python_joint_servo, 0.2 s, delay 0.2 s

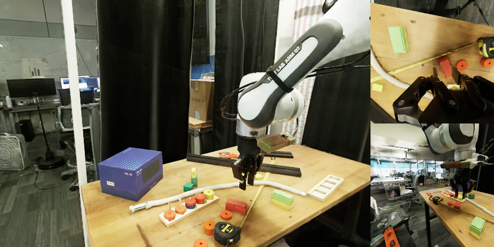R joints 11 -5 -21 -144 0 140 -6, 450 -77 92, 0 2 -100, 9 100 2, 35. Camera 129 478 448, 72 -66 -24, -68 -73 -3
arm.servo_j([0.187, -0.091, -0.368, -2.520, 0.002, 2.446, -0.101])
arm.gripper.move(0.035)

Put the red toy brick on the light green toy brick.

arm.servo_j([0.218, -0.019, -0.355, -2.482, 0.032, 2.473, -0.341])
arm.gripper.move(0.036)
